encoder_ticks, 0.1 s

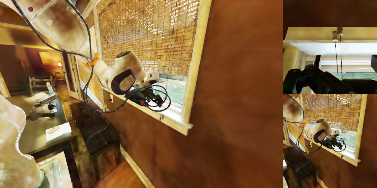R joints -6 -9 1 -148 1 176 -2, 573 -54 100, 61 -4 -79, 7 100 0, 88. Camera 130 -384 340, 67 68 -31, 71 -70 1
1984,1945,2054,364,2063,4056,2030,88

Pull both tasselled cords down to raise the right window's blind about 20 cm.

1982,1940,2056,362,2062,4053,2033,89
